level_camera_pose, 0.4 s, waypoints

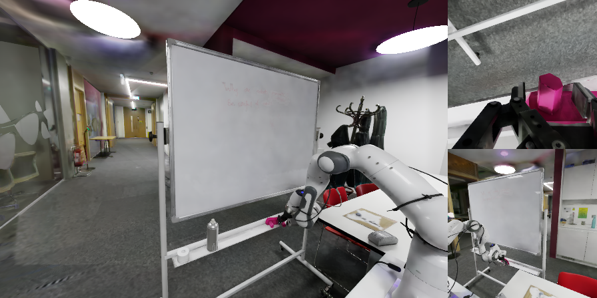R 457 684 1044, -8 89 45, -99 -1 -16, 58. Camera 639, 1 14 99, 100 -4 0
R614671511492589545401499484058

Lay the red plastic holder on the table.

R614671511492589545401499483018
